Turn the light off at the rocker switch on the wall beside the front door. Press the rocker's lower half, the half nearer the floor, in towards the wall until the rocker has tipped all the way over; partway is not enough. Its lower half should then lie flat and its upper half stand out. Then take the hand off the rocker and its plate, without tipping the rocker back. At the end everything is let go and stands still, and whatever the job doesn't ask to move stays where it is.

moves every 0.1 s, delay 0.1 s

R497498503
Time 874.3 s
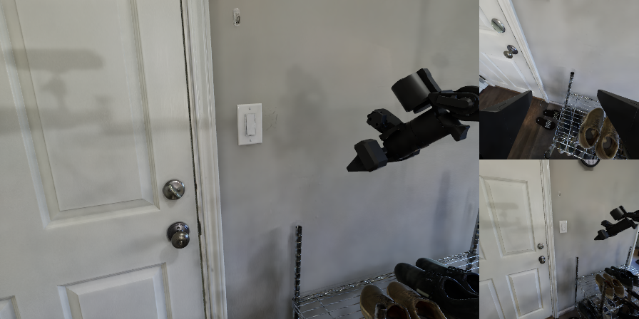C515 R569550414452562562580502560086

R490494512503500501500
R480487523508500503500
R471483534511501504500
R462478542514502505500
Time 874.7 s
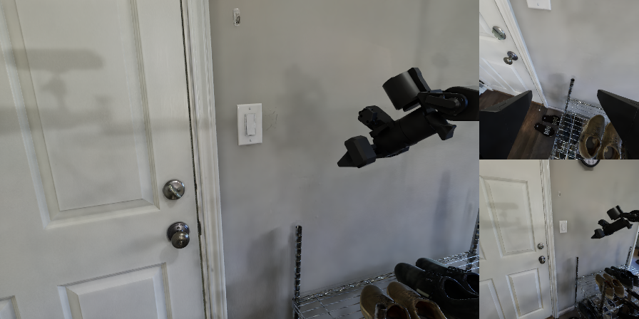C515 R564547420451557566580500560086

R454475545516502507500
R449476546516501508500
R445478545517501509500
R444481542517503510500
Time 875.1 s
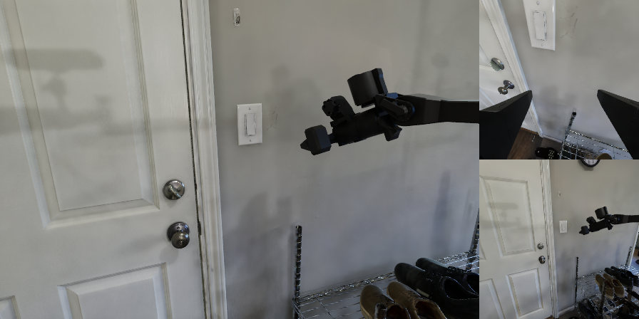C515 R542538441447534578582495557086

R445485536516503511500
R449488529514503511500
R454492523513503511500
R460496517511502511500
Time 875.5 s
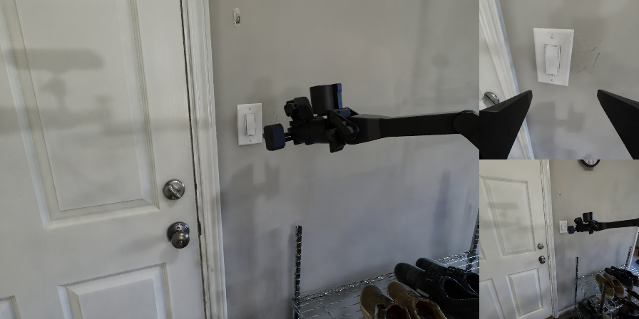C515 R522535452447513584584496554086

R469498512509502509500
R477500507506502507500
R486500503504501505500
R495499501502500502500
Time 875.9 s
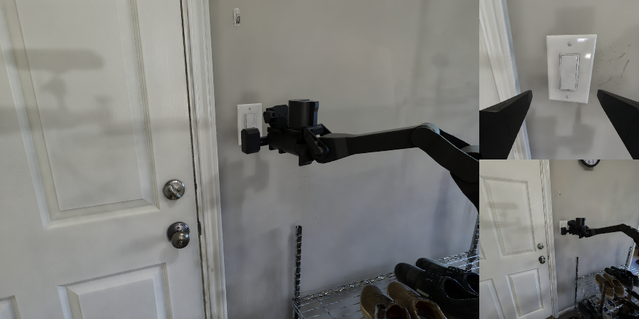C515 R510535456449498586586499551086

hold
hold
R500498499
R500497500
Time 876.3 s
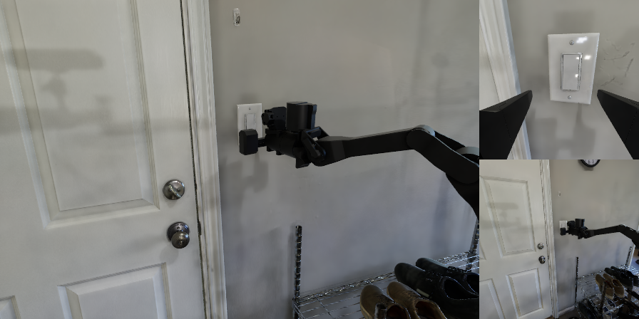C515 R510536457449497586586499551086

hold
hold
hold
hold
R500500502500501500460
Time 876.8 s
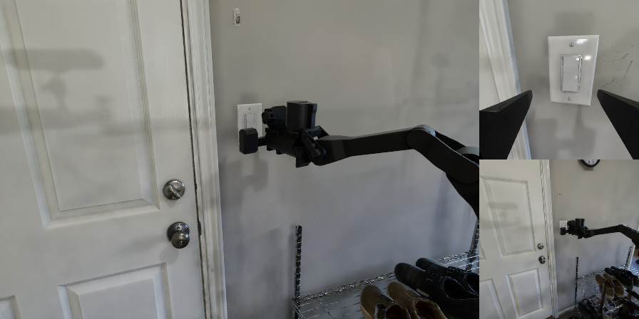C515 R510535457449496586586500551086

R499501503500500500460
R499500505500500500460
R498502505500500500460
R498501505500500500473
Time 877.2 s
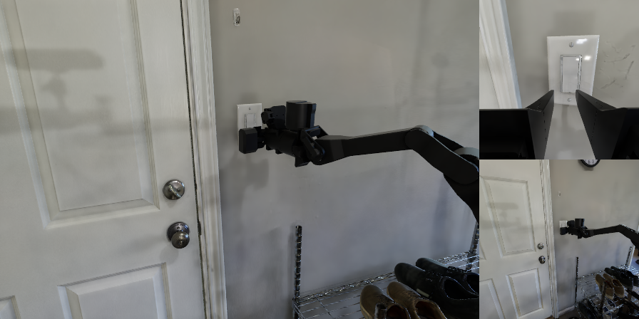C515 R509535458449496586586500551014

R499502505500500500487
R500500504
R499501504
R498501504
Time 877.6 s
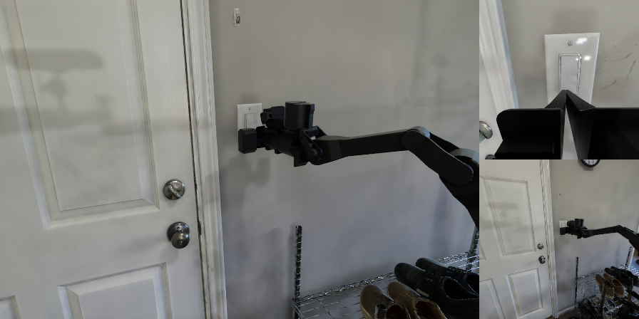C515 R509535460449496586586500551000

R498501504
R498502504
R498500504
R499501505
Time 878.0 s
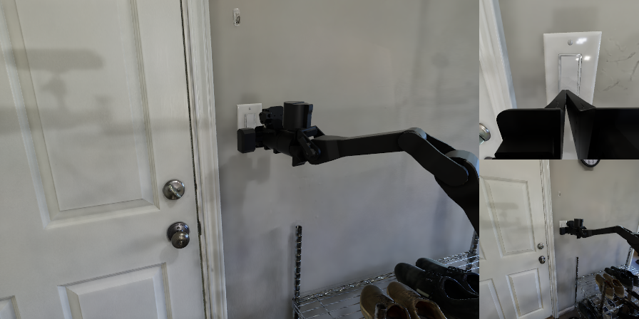C515 R508535461449496586586500551000

R499501504
R499501504
R498501504
R498501504
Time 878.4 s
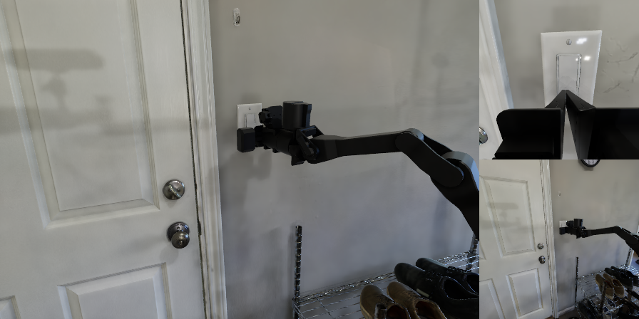C515 R508535463449496586586500551000

R498500504
R498501505
R498501505
R499501504
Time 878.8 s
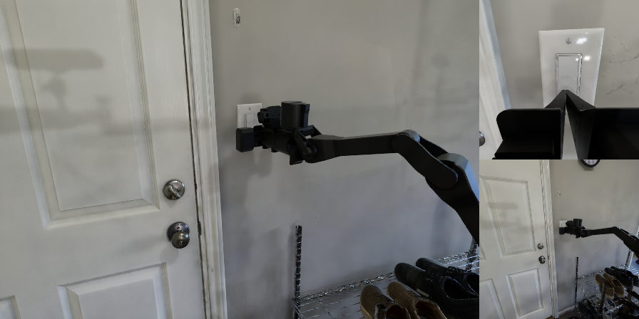C515 R507536465449496586586500551000

R499501502
R499500501
R499500502
R499501503
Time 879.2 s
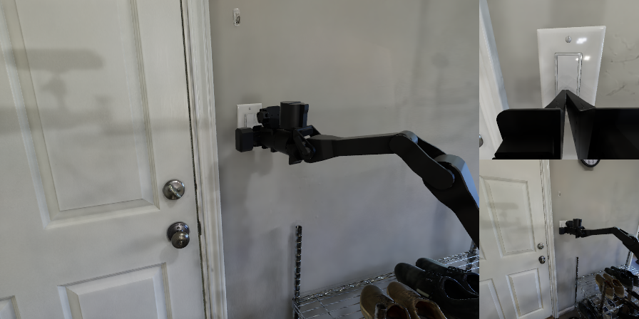C515 R507535466449496586586499551000

R499501502
R499502502
R499500502
R499501502
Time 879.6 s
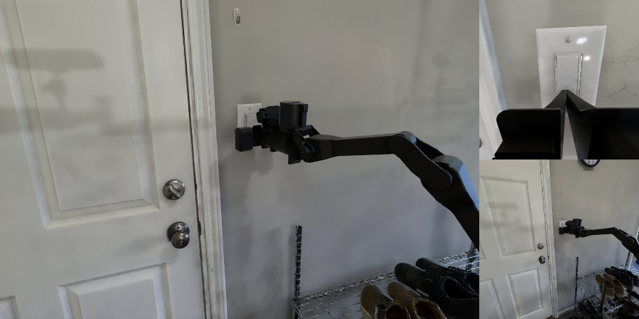C515 R507536466449496586586499551000

R499501502
R499501502
R500500500
hold
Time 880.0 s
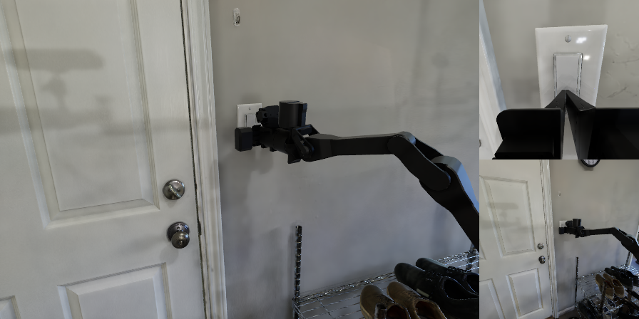C515 R507536467450497586586499550000

R501500500
R501501499
hold
hold
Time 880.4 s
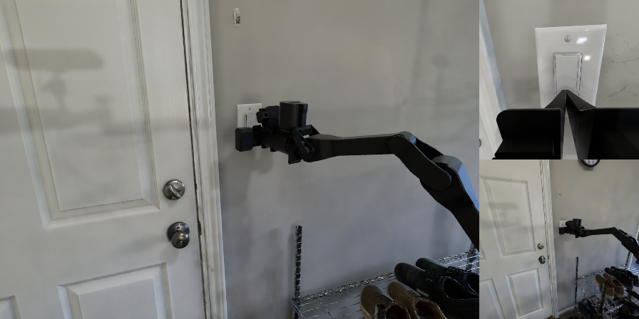C515 R507536466449496586586499551000

R502500497
R503500493
R505492484500500500540
R508485477500500500540
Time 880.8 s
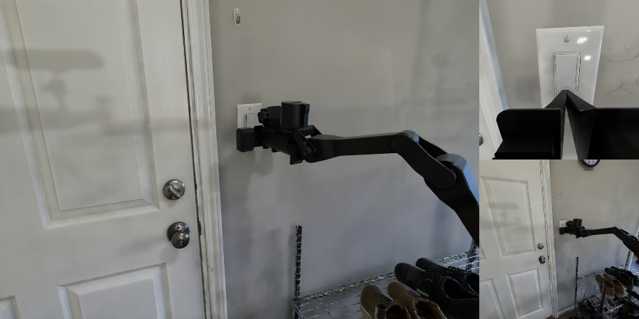C515 R508535464449496586586499551004

R509481473500500500540
R509483473500500500540
R507488480500500500539
R505492486500500500528
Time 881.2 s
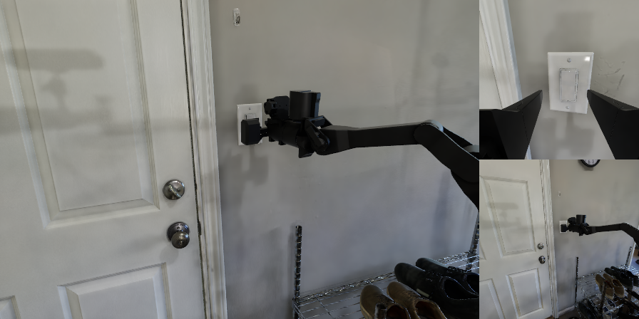C515 R511527453449496586586500551080

R502496493500500500506
R501499497
hold
R499502500
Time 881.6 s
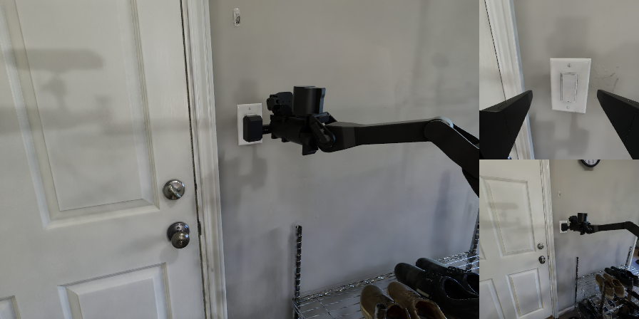C515 R512526452449496586586500551085

hold
hold
hold
hold
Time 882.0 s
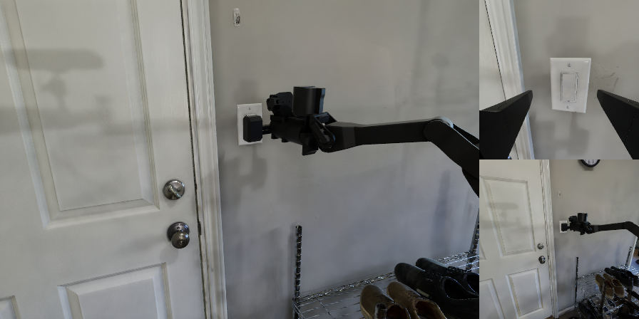C515 R512526452449496586586500551085

hold
hold
hold
hold
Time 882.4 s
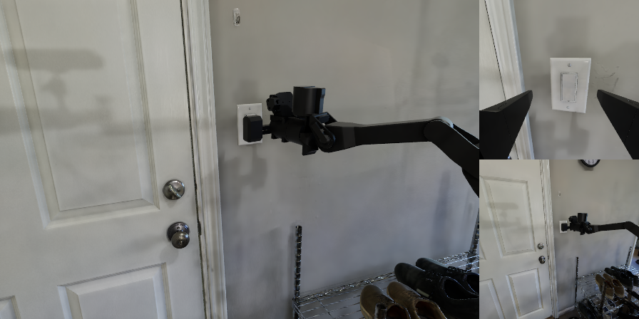C515 R512526452449496586586500551085

hold
hold
hold
hold
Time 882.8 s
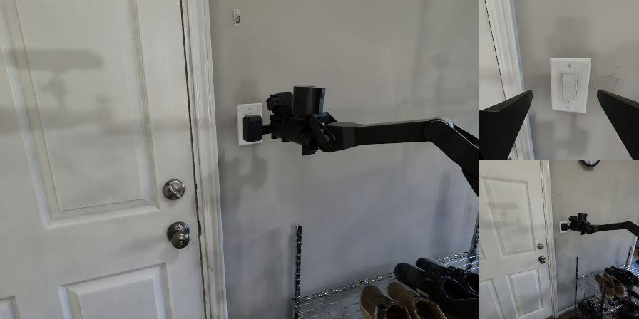C515 R512526452449496586586500551085

done
